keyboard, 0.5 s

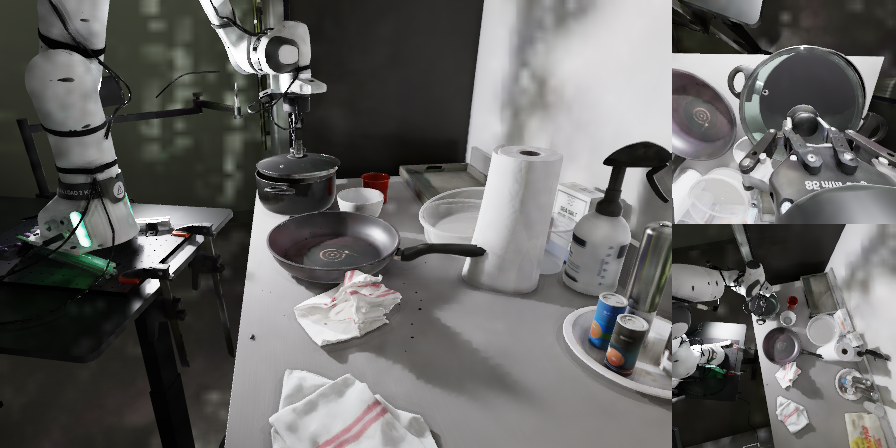R -115 329 1259, -1 100 -3, -14 3 99, 46. Camera 503, -1 41 91, 100 1 0

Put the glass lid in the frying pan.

> d24 r8 s70 x40
